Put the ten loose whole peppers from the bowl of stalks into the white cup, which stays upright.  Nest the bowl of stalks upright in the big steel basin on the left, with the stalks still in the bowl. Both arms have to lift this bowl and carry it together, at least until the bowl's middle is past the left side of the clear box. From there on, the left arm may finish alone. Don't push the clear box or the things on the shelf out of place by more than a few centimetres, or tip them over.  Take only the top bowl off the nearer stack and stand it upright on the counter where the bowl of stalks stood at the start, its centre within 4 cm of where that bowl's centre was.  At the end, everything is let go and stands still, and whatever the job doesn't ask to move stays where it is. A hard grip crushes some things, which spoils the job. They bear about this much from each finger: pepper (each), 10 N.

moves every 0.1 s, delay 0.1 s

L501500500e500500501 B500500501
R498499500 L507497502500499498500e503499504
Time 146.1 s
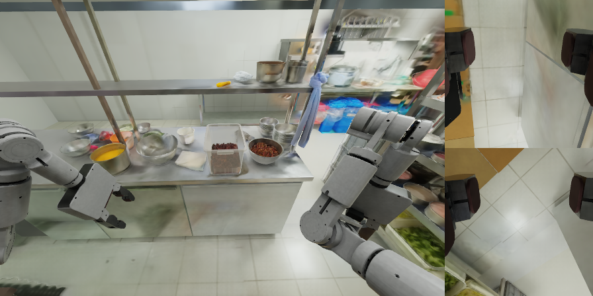C536 R610658327500600501425500566101e565613306 L387658345502597525497476597102e342615291 E500536

R498499500 L510495504500497497500e504497507
L514494506500495497500e506494510
L517492508499493496500e508492514
L520490509499492495500e509490516
L522488510499491495500e510489517
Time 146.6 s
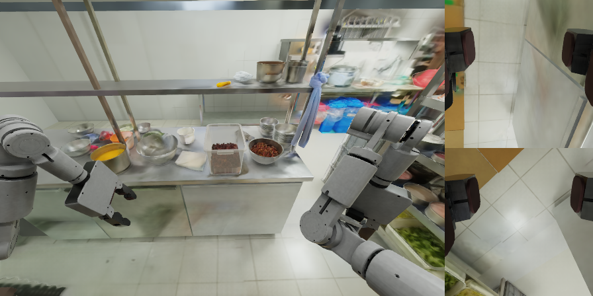C536 R610658327500600501425500566101e565613306 L391657347504597524485477596102e343612294 E500536

L523487510498489495500e511486519
L525485511498488495500e512484521
L526484512498487495500e513482521
L527482512498485495500e514480521
L526481511498484495500e514478521
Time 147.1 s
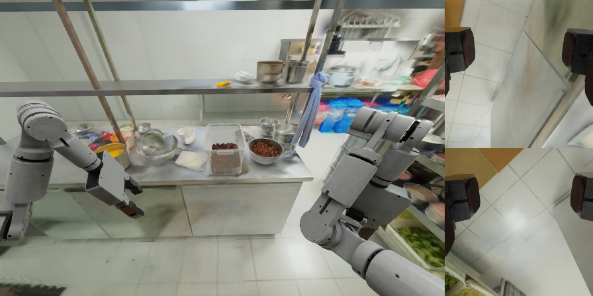C536 R610658327500600501425500566101e565613306 L401651353507597521460483590102e348605304 E500536

L526480512498484495500e515476521
L525479512498483496500e516473521
L524477512498481497500e516470521
L523476511498480497500e516469519
L522476511498480497500e516468517
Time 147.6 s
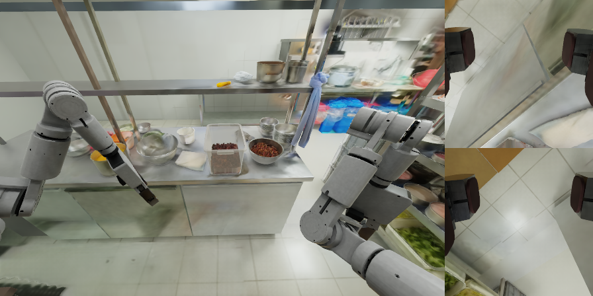C536 R610658327500600501425500566101e565613306 L413641359506598520430491571102e355591314 E500536

L520475511499480497500e516468516
L518474511500479498500e516467514
L517475510500478499500e517465513
L515474510500479499500e516465511
L513474510501479498500e515466508
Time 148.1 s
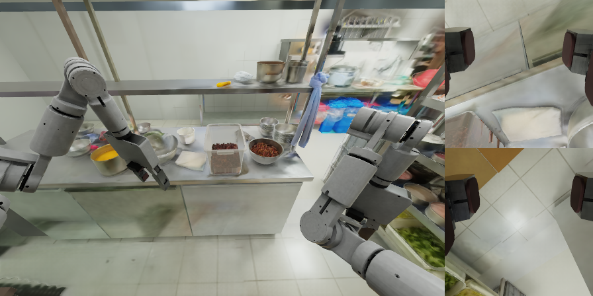C536 R610658327500600501425500566101e565613306 L420630365502598520407495536102e362575321 E500536

L512474510502479499500e514467506
L510475509502480499500e515468505
L509475509502480499500e514470503
L508477508503481499500e513471502
L508478507503483499500e511474501
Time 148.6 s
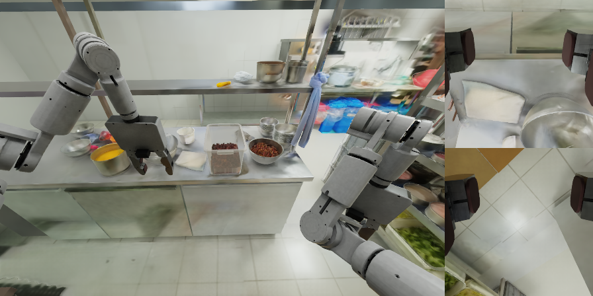C536 R610658327500600501425500566101e565613306 L424618371495597522400496495102e369559324 E500536

L506479506503485499500e510477500
L505481505503487499500e509480499
L505484504503489499500e507483499
L505487503502491499500e506486499
L505490501501494499500e505490499
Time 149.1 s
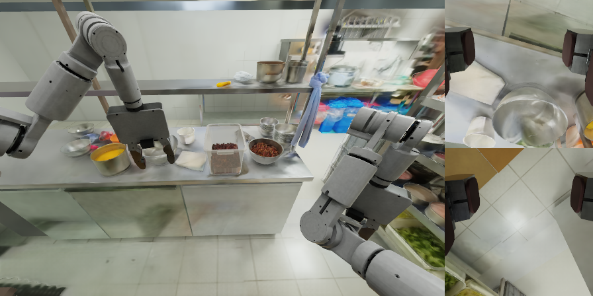C536 R610658327500600501425500566101e565613306 L425609375490596525405499469102e373548324 E500536

L504494500501497499500e503494499
L504497499e502498500
L504498498
L505499497
L504499498
L504498498
L503499499
hold
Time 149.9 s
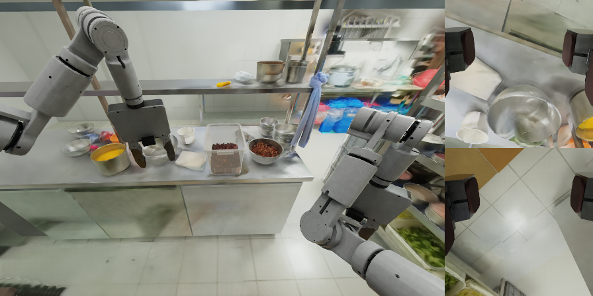C536 R610658327500600501425500566101e566613306 L425608376490596526407500464102e374546324 E500536

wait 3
B503496498
B505492496
B508488494
B510484493
B511483492
